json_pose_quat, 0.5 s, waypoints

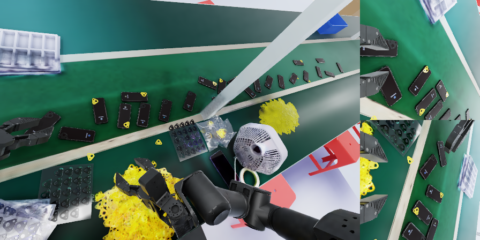R 373 81 60, 69 25 -68, 34 -94 0, 67. L 588 287 63, 41 -59 -70, -78 -62 7, 45. Camera 297 162 691, 26 -46 -85, -38 -86 34
{"right": {"position": [0.373, 0.081, 0.060], "rotation": [0.069, -0.902, -0.161, -0.394], "gripper": 0.067}, "left": {"position": [0.588, 0.287, 0.063], "rotation": [0.196, 0.835, -0.388, 0.336], "gripper": 0.045}}

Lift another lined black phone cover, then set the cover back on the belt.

{"right": {"position": [0.406, 0.085, 0.058], "rotation": [0.064, -0.902, -0.145, -0.402]}, "left": {"position": [0.580, 0.277, 0.074], "rotation": [0.234, 0.812, -0.388, 0.367], "gripper": 0.043}}
